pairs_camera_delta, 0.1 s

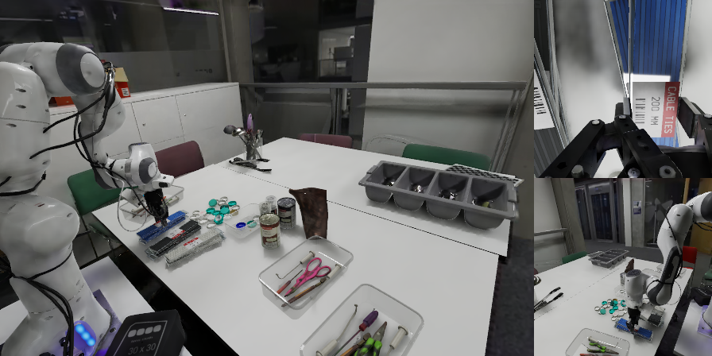R -442 185 1090, 7 91 41, -77 -22 60, 48. Camera 627, -7 -91 -41

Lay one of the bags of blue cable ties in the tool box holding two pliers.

position x=+0 y=-4 z=-3 grip=-40
